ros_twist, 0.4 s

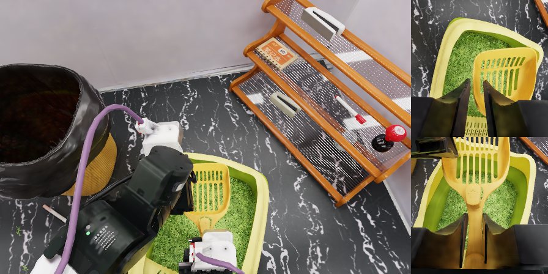R 196 -14 206, 91 -14 -39, -15 -99 0, 23. L 305 17 229, 60 -30 -75, -22 -95 20, 22. Camera 150 -7 743, 44 -7 -89, -17 -98 -1

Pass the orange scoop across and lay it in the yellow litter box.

right_twist: {linear: {x: -0.001, y: -0.003, z: -0.001}, angular: {x: -0.02, y: 0.01, z: 0.00}}
right_gripper: {position: 0.050}
left_twist: {linear: {x: 0.005, y: 0.005, z: 0.003}, angular: {x: 0.01, y: -0.02, z: 0.02}}
left_gripper: {position: 0.000}
